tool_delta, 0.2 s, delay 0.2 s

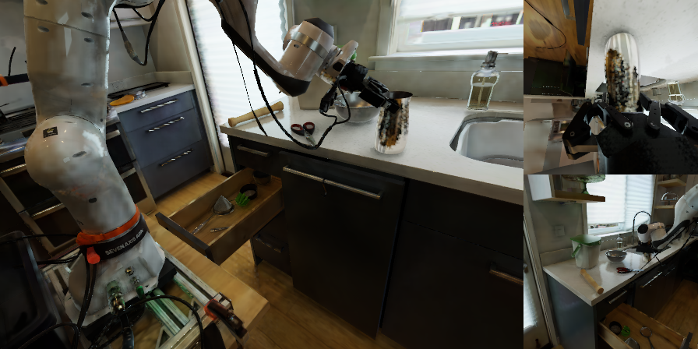R 334 238 694, 76 55 -34, 40 1 92, 76. Camera 368, -7 50 86, 99 13 0

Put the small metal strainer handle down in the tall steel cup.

R501499500500500499512
